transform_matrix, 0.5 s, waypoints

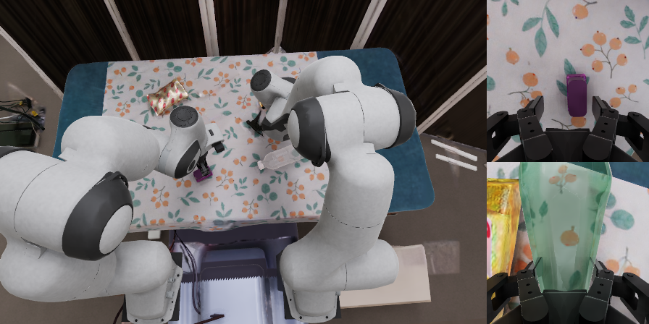R 561 -223 29, 16 -38 -91, -92 -39 0, 56. L 351 102 83, 1 1 -100, -91 -41 -1, 60. Camera -31 -43 1077, 36 0 -93, -2 -100 -1
right matrix: 0.353 -0.922 0.156 0.561 -0.840 -0.386 -0.381 -0.223 0.412 0.003 -0.911 0.029; gripper: 0.056
left matrix: 0.412 -0.911 0.005 0.351 -0.911 -0.412 0.011 0.102 -0.008 -0.009 -1.000 0.083; gripper: 0.060

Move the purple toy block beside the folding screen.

right matrix: 0.350 -0.925 0.150 0.561 -0.846 -0.381 -0.374 -0.223 0.403 0.004 -0.915 0.029; gripper: 0.017
left matrix: 0.440 -0.898 0.007 0.333 -0.898 -0.440 0.010 0.102 -0.006 -0.011 -1.000 0.051; gripper: 0.059
